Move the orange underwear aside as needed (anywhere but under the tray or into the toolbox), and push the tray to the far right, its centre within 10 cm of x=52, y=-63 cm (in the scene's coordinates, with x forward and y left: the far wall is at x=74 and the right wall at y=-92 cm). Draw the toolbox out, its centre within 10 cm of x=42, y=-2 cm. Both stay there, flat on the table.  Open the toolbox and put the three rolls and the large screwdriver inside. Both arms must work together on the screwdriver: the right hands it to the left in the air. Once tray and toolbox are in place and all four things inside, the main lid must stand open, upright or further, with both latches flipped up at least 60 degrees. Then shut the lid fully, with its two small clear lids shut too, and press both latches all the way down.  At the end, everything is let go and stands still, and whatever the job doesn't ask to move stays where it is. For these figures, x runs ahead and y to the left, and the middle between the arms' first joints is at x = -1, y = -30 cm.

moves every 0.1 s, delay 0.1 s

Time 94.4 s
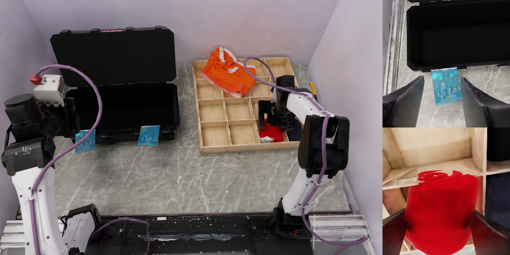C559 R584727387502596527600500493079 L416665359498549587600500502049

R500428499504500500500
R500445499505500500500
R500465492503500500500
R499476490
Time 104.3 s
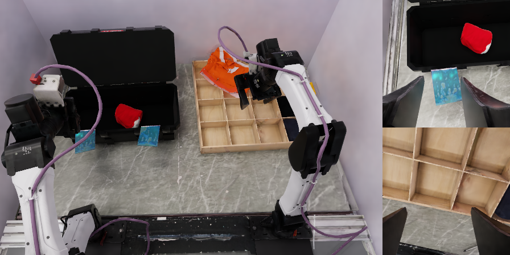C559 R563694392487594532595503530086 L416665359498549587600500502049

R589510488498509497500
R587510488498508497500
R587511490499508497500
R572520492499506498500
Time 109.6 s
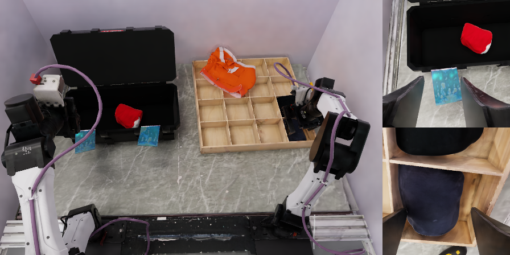C559 R610728386494595530597498525086 L416665359498549587600500502049

R502515498496501501500
R502515499496501501500
R502515498496501501500
R502513499497501501500
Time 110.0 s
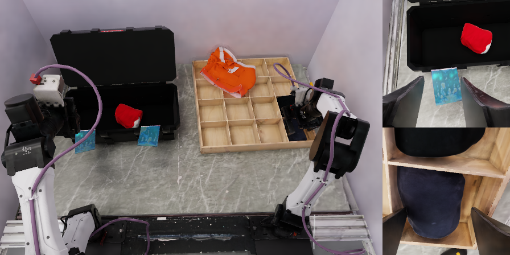C559 R610729386494595529597499525086 L416665359498549587600500502049

R501508499
R500502499
R500502499
R500502499
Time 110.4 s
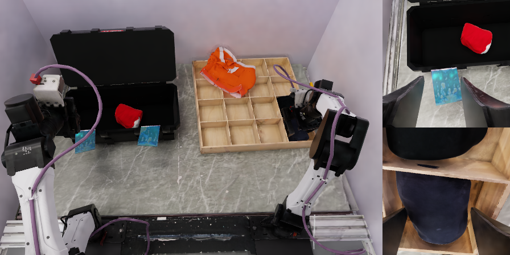C559 R610731386493596528597500524085 L416665359498549587600500502049

R500502499
R500502499
R500502499
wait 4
R500501499499500500494
R500501499499500500494
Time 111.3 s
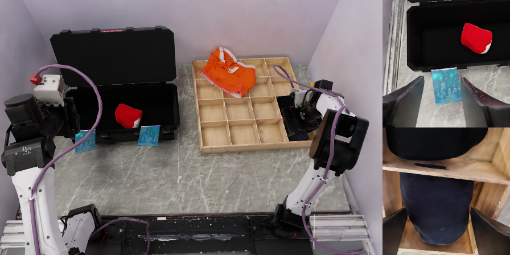C559 R610731386493596527597500524084 L416665359498549587600500502049

R500500499499500499487
R501494501501500499487
R501494501501500499487
R500500500500500500487
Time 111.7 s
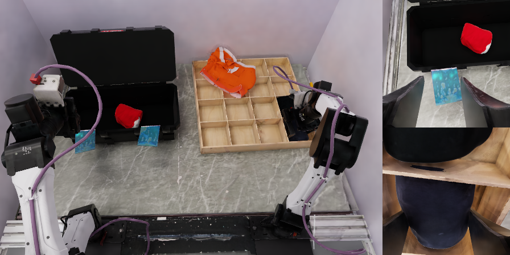C559 R610733386493596526597501524073 L416665359498549587600500502049

R500500500500500500487
R500500500500500500487
R500500500500500500494
R500500500500500500494
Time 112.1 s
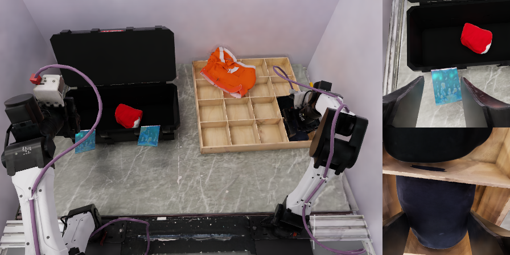C559 R610733386493596526597501524071 L416665359498549587600500502049

R500500500500500500494
R500500500500500500504
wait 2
R500488500
R500476500
R500460500
R501445502
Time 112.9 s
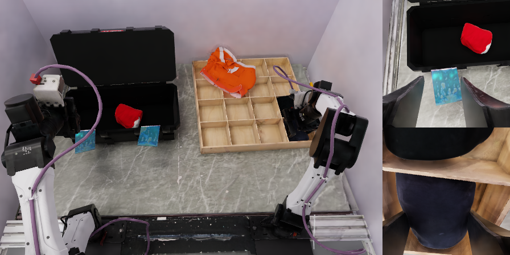C559 R610732385492597524597502524071 L416665359498549587600500502049

R501430502
R499420500
R498434497
R497454493
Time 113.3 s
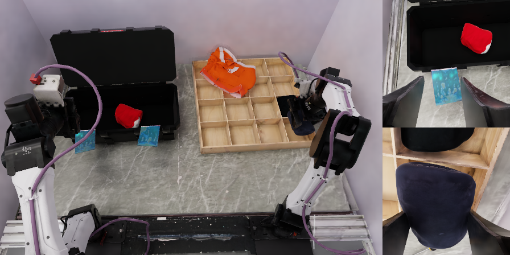C559 R611717388493597525597501524071 L416665359498549587600500502049

R495476488
R495486490
R497487496
R498486498
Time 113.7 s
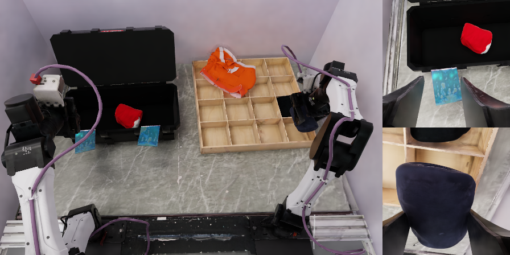C559 R611712386492597524597502524071 L416665359498549587600500502049

R499486500
R500487501503500499500
R500490503503500499500
R500495503
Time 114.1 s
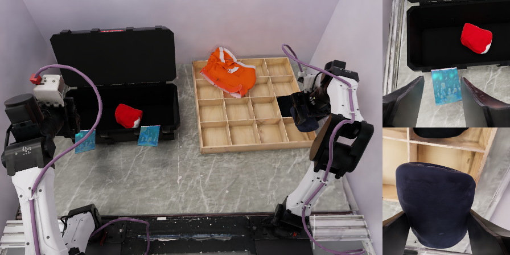C559 R610709385492597524597501524071 L416665359498549587600500502049

hold
R499502501
R500502501
R500502501
R500502501
R500502501
R500502501
R500502501
R500502501
R500502501
R474494503502502500500
R448486506503503501500
